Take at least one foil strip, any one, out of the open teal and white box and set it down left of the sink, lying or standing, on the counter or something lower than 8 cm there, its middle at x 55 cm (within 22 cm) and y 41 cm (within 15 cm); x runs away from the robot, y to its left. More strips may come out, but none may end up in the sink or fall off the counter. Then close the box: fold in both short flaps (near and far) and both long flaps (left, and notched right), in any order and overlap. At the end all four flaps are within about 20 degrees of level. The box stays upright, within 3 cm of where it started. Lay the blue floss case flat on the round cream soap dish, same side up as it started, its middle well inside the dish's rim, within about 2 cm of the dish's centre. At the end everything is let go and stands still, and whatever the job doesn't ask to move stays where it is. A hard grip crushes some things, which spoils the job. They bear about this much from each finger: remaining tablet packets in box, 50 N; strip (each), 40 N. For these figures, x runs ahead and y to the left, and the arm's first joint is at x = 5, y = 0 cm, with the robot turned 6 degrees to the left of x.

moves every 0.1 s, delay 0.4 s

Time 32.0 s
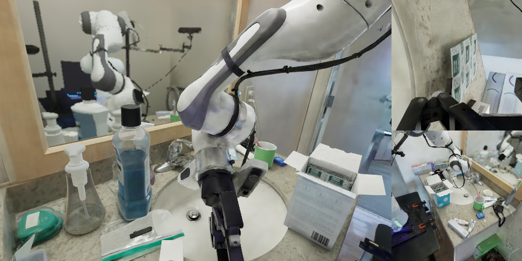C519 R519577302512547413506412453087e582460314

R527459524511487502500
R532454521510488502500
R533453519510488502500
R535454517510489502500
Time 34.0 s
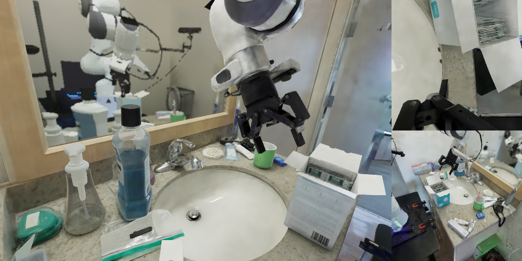C519 R551541342541586468554449432088e611437297

R525501510507493504500
R521500506505494503500
R519499505505495503500
R517499505505495503500
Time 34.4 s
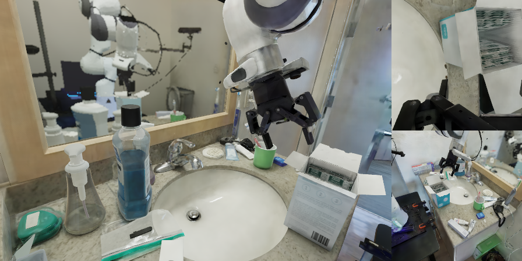C519 R558541347541588477560455434088e616435294

R516500505505495503500
R517500505504496503500
R517500505504496503500
R516499505504496503500
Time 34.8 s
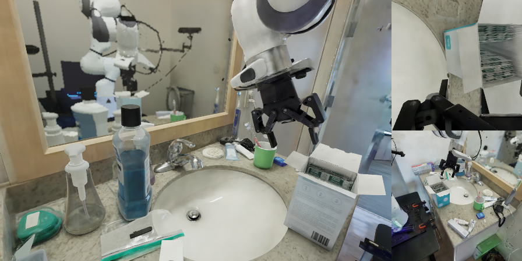C519 R561542350541589482563458435088e619435293

R513499503503497503500
R511499501503497503500
R509499500502498502500
R509499499502498502500
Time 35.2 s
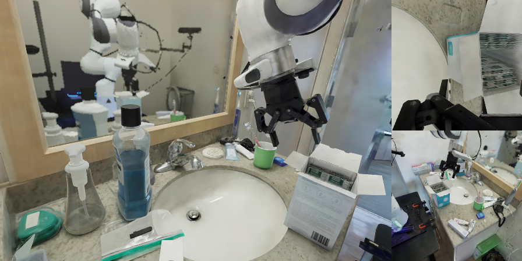C519 R563542352541590486565460435088e621434292

R509499499502498502500
R508499499502498502500
R508498499
R506498499
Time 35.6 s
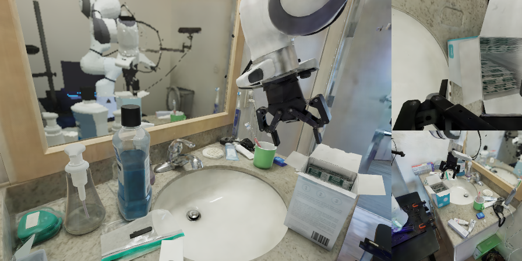C519 R564542352541590487566461436088e622434291

R503499500
hold
hold
R499501501
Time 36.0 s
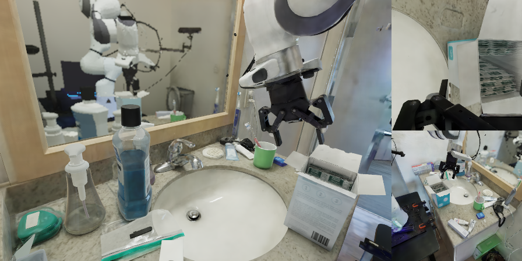C519 R566542352540591488567463436088e624433290

R499501501
R499501501
R499501501
R499501501
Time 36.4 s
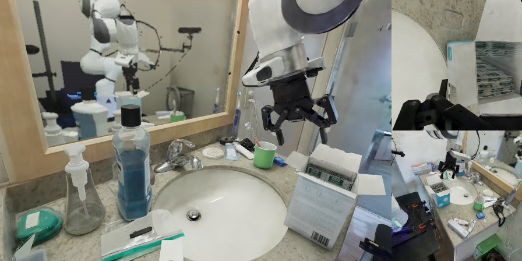C519 R566542352539591489568464436088e626433289

R499501501
R499501501
R499501501
R498500501
R498500501
R498499502
R498498502
R498498502
R499499501
hold
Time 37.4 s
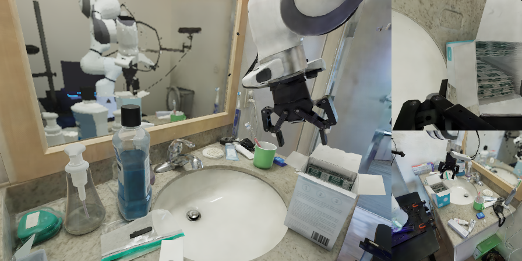C519 R567542352539591489568463436088e625433289

hold
hold
R500512500
R500525500
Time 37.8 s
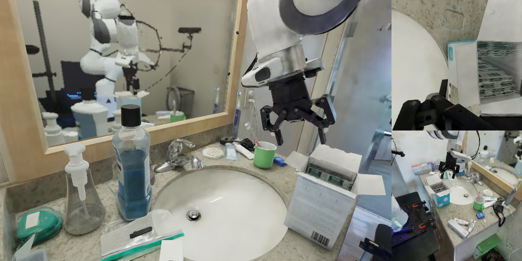C519 R566542352539591489568463436088e625433289

R503535498
R506541495
R513535489
R517526485
R518509484
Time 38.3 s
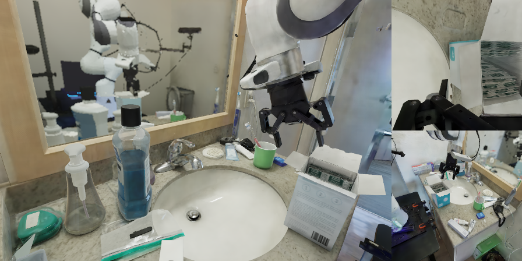C519 R565546353539591489568463436088e623434291

R518496484
R516482486502501502500
R515472486502502502500
R518467484
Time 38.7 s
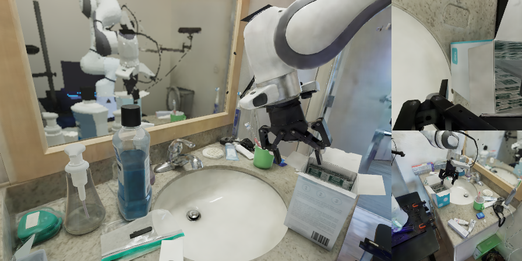C519 R568555350541590488568461438088e622434292

R520465481
R526475476
R531484472
R533498469
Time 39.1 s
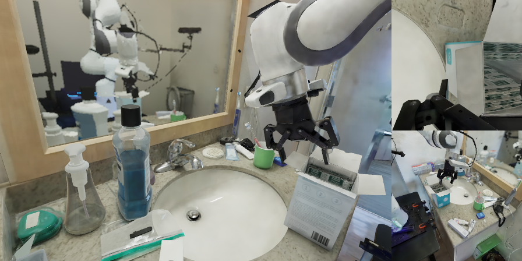C519 R570550349539591488568462437088e626433289

R533507470
R528511474
R522512479
R516509484
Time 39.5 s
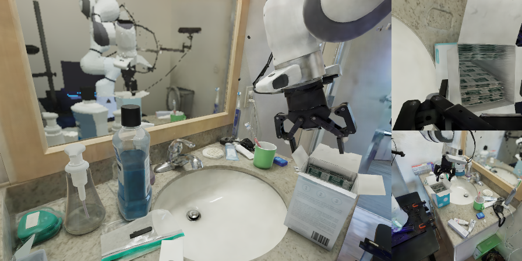C519 R575544345539591488568463437088e633433284

R512506488
R510495490510499502500
R509485492518497503500
R509479487525495504500
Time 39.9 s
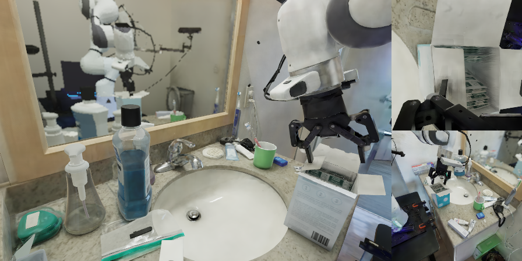C519 R581547340540591487568461438088e638433281

R511476482528494505500
R515483475529494506500
R518492471529493506500
R520504471529493507500
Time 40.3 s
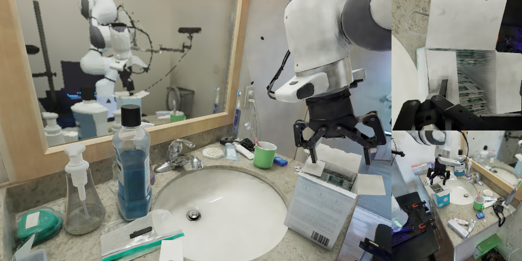C519 R582544340541591498570468436088e644434276

R520513473529493507500
R518526480521496506500
R515535487513498505500
R509540497507500504500
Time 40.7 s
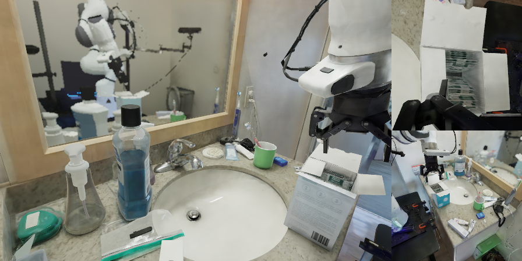C519 R584539334537589526576487436088e658438264

R502542502504501503500
R497535505502501502500
R496528506e475485515
R494514508e479487514
